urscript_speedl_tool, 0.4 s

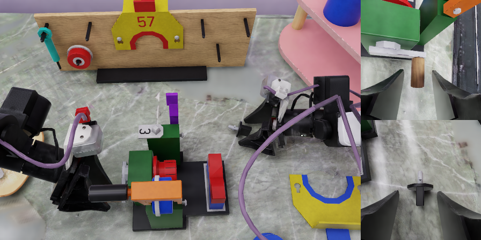R 142 680 376, -91 34 24, 27 2 96, 57. L -140 598 201, 87 48 -13, 4 -33 -94, 44. Camera 706, -1 86 51, 100 1 0

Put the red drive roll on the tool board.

speedl(in_tool([0.134, -0.068, -0.024, 0.22, 0.11, -0.08]), a=5) # right
rq_move(85) # right
speedl(in_tool([0.000, 0.000, 0.000, 0.00, 0.00, 0.00]), a=5) # left
rq_move(128) # left
